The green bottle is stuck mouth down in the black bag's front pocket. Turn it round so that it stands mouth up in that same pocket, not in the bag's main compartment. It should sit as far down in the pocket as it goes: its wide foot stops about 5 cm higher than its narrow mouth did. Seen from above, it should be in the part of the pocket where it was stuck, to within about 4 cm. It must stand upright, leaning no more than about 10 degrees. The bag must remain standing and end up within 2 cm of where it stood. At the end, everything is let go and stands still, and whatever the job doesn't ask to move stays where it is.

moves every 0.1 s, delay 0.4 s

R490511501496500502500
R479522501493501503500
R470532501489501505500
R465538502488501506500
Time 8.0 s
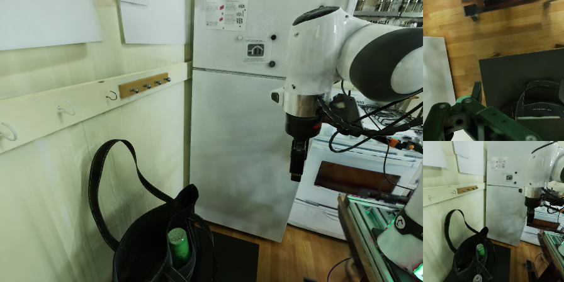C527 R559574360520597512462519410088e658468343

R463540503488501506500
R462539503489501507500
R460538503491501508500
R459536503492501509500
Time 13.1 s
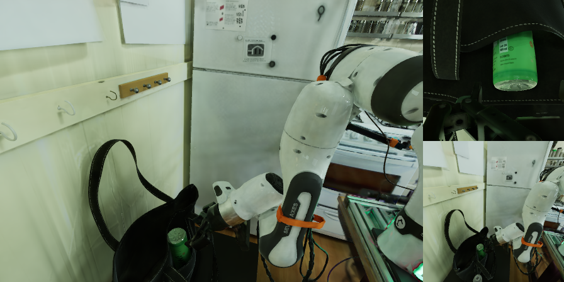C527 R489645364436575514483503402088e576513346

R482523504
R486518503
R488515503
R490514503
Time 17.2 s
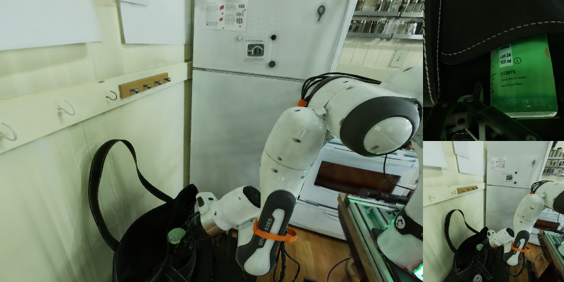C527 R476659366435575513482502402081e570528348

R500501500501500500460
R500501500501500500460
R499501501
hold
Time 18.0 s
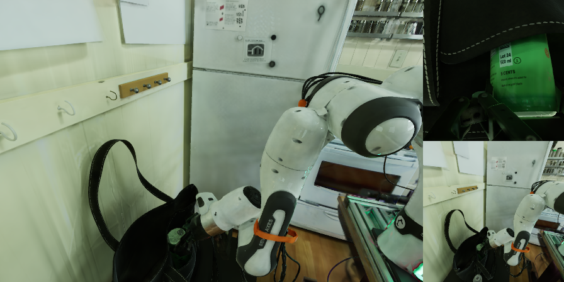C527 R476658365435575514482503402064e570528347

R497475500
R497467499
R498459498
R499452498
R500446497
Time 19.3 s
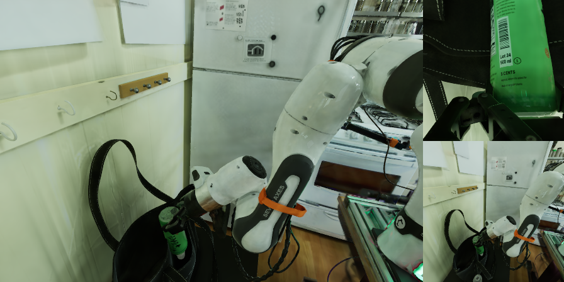C527 R471630364434574514482503402064e580507344

R507498502
R504501502
hold
R497496500
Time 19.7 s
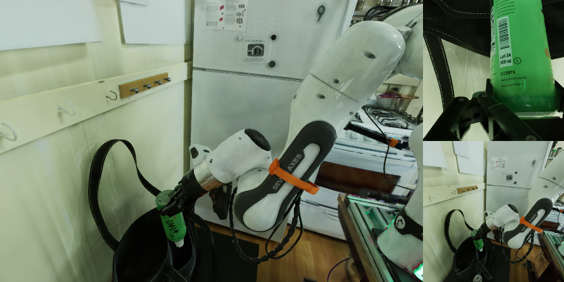C527 R471614363435575514482502402064e588496343

R496495500
R496495500
R496497500
R497498500
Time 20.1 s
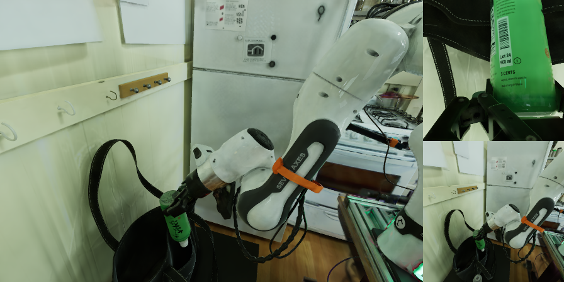C527 R473615363436576514482503402064e589495343

R497500500
R498500500
R498500500
R498500500
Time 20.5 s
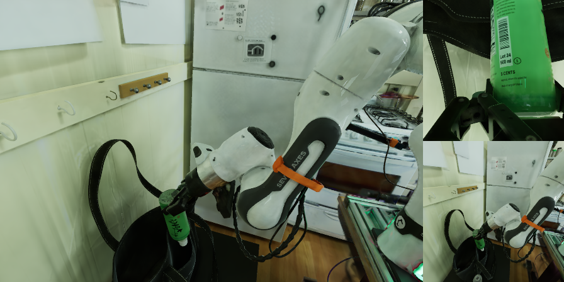C527 R473614363436575514482503402064e589494343

R512503495501497496490
R527505490503494492490
R540507486505492488490
R550511485506490485490
R556514486506489483490
R556516489505489483490
R555521495506489483490
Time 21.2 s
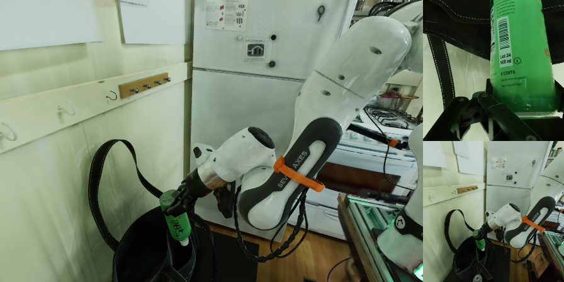C527 R474614362437576514485506401064e590493342

R553525499506488484490
R549527501506489485490
R546531503506488485490
R543533505507488485490
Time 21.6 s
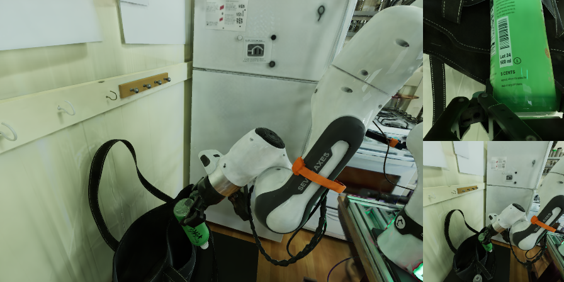C527 R487619359447584513497513401063e594490339

R538532506507488486490
R536535508507488486490
R534539509507487485490
R531539510507488486490
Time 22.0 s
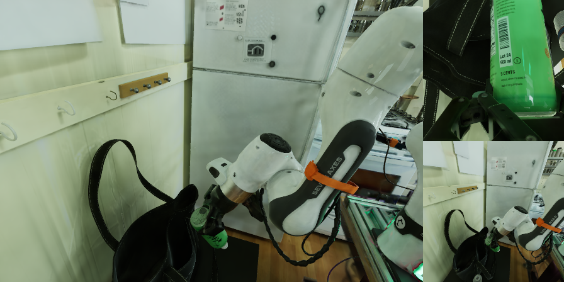C527 R500627359457589513510519402063e595488339

R530540512507487486490
R529542514508487486490
R526539514507488487490
R525540515508488486490
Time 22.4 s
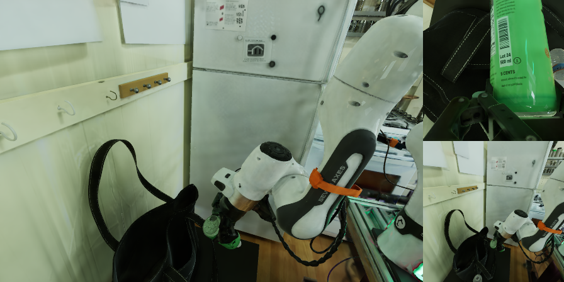C527 R509637361468593515525524406063e594490338

R524542515508487486490
R520539514508488487490
R519541515509487487490
R519542516509487486490
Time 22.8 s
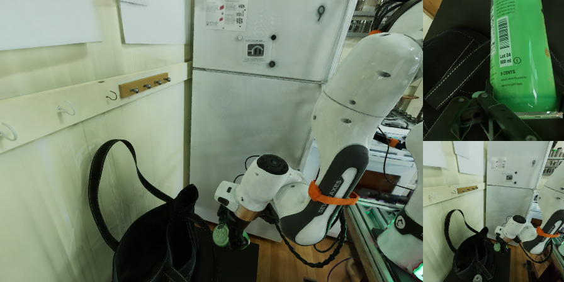C527 R518648363477596518540526412063e590495337

R517539515509488487490
R517541516509488486490
R517542517510487486490
R515539516509488487490
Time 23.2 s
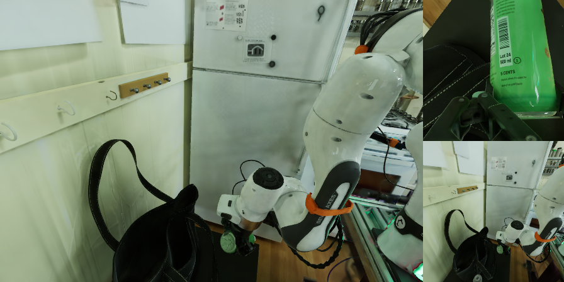C527 R525658366487597522554526420063e585501335

R516541518510488486490
R517543519510488485490
R514538518509489487490
R514540519510489486490
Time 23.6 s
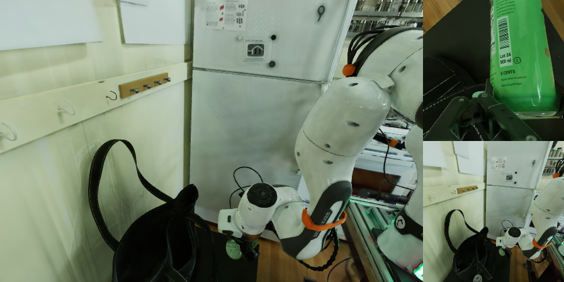C527 R532669369496596528566523429063e580509331

R515542520511488485490
R513538518510489486490
R513541518510489486490
R513543520511489485490
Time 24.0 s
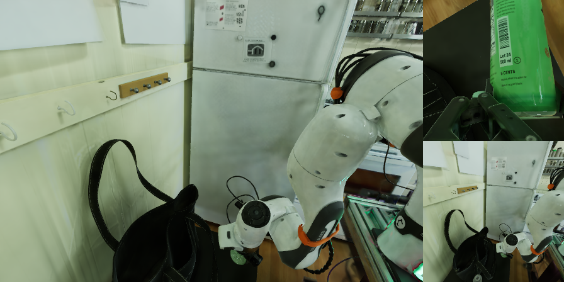C527 R537680373505594535577519439063e577519327

R512539519510490486490
R510541518510491487490
R508540515509492488490
R507538513509493489490
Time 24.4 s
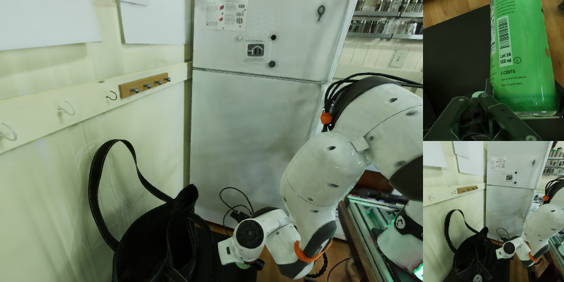C527 R542690376514589543585512449064e574530324

R505531510507495492490
R503527508505497494490
R502523507504498496490
R501520506503499497490
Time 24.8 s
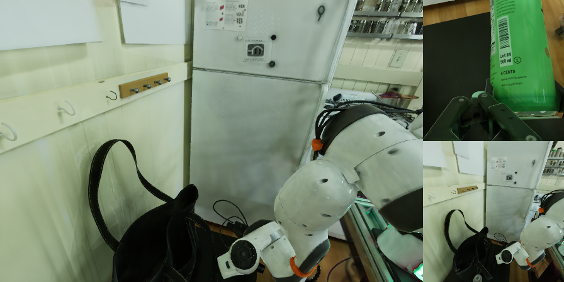C527 R546700380520583551590505457064e573542322

R501518505502499497490
R502516504502500498490
R503516504
R504515504502500498490
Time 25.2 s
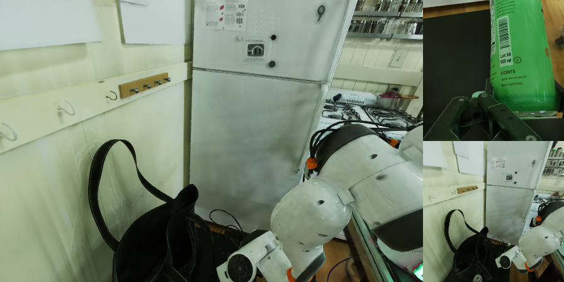C527 R547707381522580555592502461064e573550321

R504515504502501498490
R504513504
R504510504
R504507504
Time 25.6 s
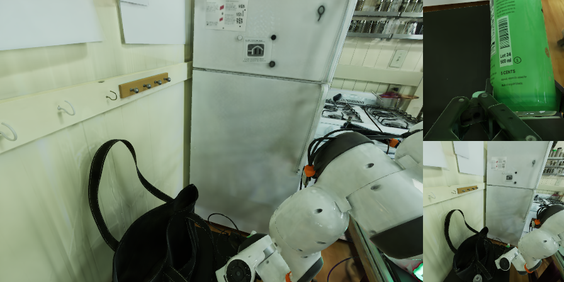C527 R546711382522579557593501462064e573554321

R504505503
R504504503
R504504503
R504504503
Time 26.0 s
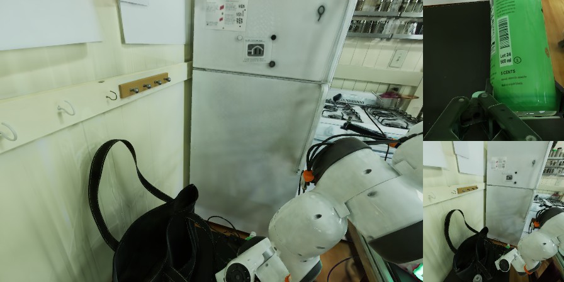C527 R546713382522579557593501463064e573557321

R503503502
R502502501
hold
hold
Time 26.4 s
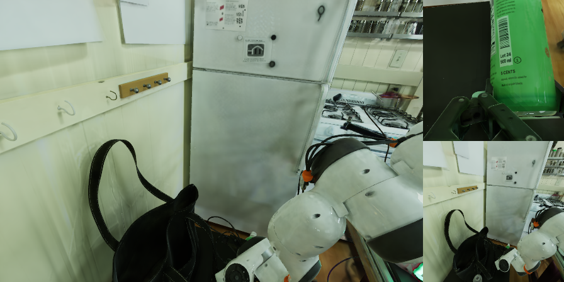C527 R547714382523578558593500462064e573557322

hold
hold
hold
hold
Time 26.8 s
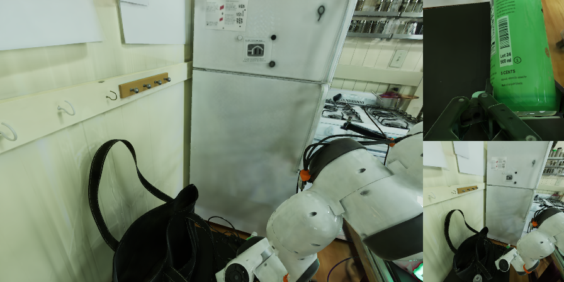C527 R547715383524578557592500461064e573558323

R500499500500499500524
R500499500500499500524
R500499500500499500524
R500499500500500500516
R500499500500500500508
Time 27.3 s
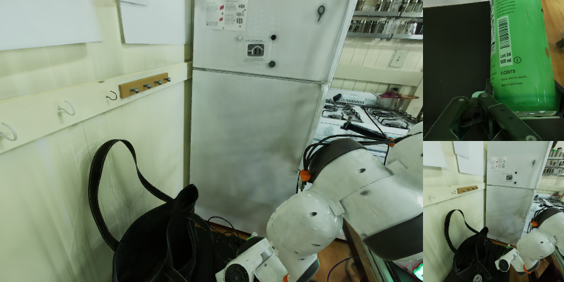C527 R547715383524578557592500461064e573558323

hold
hold
hold
hold
